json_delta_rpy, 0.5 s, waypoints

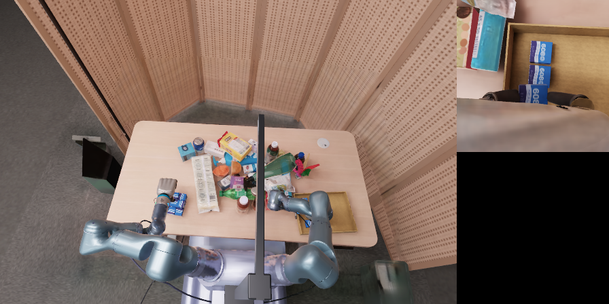R 319 -349 64, 41 13 -90, 19 -98 -5, 31, tips -26 95 111, -45 125 133, -46 75 91, -54 66 72, -70 68 55. L 331 328 143, 2 -18 -98, 100 9 1, 51, tips -3 88 124, 12 133 140, 18 75 88, 38 80 89, 57 85 83. Camera -96 35 1308, 51 3 -86, 7 -100 1

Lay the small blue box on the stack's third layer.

{"right": {"position": {"x": 42.5, "y": 29.4, "z": 105.5}, "rotation": {"roll": 10.7, "pitch": -25.4, "yaw": 19.9}, "grip": 0.12, "ring": {"ring_x": 0.1, "ring_y": 0.0, "ring_z": -0.1}}, "left": {"position": {"x": 38.7, "y": -70.6, "z": 98.4}, "rotation": {"roll": -16.5, "pitch": 15.2, "yaw": 11.2}, "grip": 0.58, "thumb": {"thumb_x": -0.1, "thumb_y": 0.5, "thumb_z": -0.5}, "index": {"index_x": 0.1, "index_y": -0.7, "index_z": 0.0}, "ring": {"ring_x": 0.0, "ring_y": 0.0, "ring_z": -0.1}, "little": {"little_x": 0.0, "little_y": 0.0, "little_z": 0.1}}}
